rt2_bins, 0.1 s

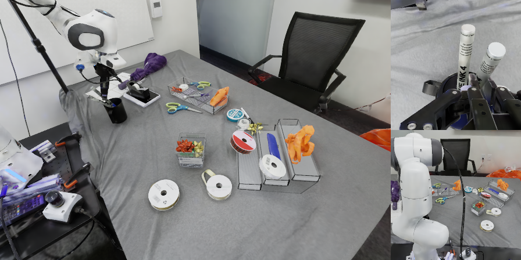R 376 156 136, -34 13 -93, 34 94 1, 14. Camera 301 -730 599, 38 63 -68, 81 -58 -8

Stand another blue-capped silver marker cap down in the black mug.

0 128 128 128 128 128 128 151
